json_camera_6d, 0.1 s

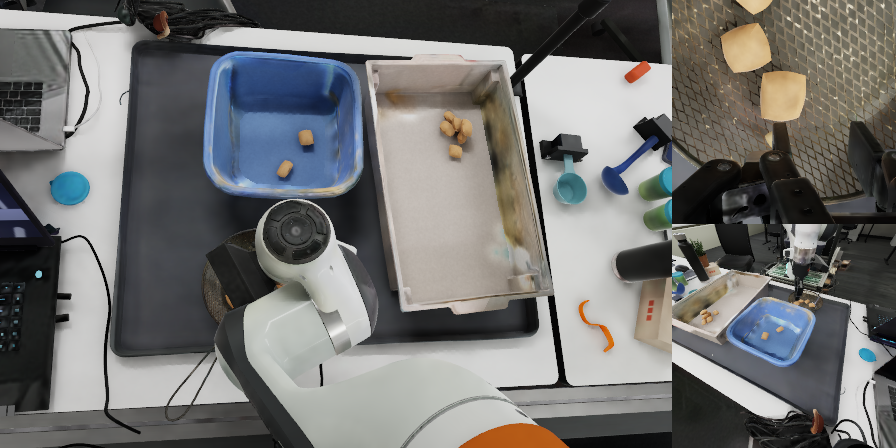R -87 78 781, -15 22 96, -49 -87 12, 36. Camera 855, 16 -23 -96
{"arm": {"position": [-0.087, 0.078, 0.781], "rotation": [-0.860, 0.452, -0.237, -0.487, -0.866, 0.116], "gripper": 0.036}}

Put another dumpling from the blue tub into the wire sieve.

{"arm": {"position": [-0.079, 0.027, 0.730], "rotation": [-0.767, 0.586, -0.263, -0.624, -0.777, 0.088], "gripper": 0.035}}
